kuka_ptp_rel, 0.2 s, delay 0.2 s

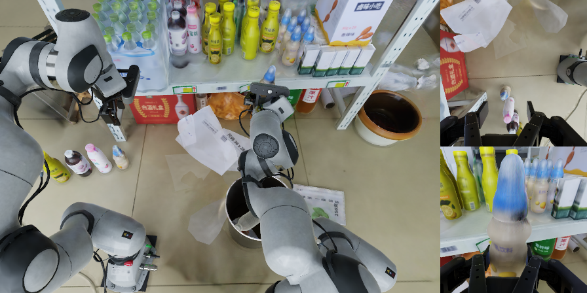R joints -32 -49 65 -151 12 181 38, 517 -101 417, 92 -5 -39, -6 -100 -3, 55. L joints -13 -40 10 -128 8 88 81, 336 378 452, 1 2 -100, -100 -5 -1, 65. Camera -173 11 1138, 52 3 -85, 9 -100 2

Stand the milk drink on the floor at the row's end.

R: PTP_REL {A1 0.79, A2 -1.71, A3 3.63, A4 2.84, A5 0.83, A6 -1.76, A7 2.54}
R: GRIP(15.3)
L: PTP_REL {A1 1.50, A2 5.70, A3 -5.53, A4 9.24, A5 -2.68, A6 -3.78, A7 -14.73}
L: GRIP(66.1)
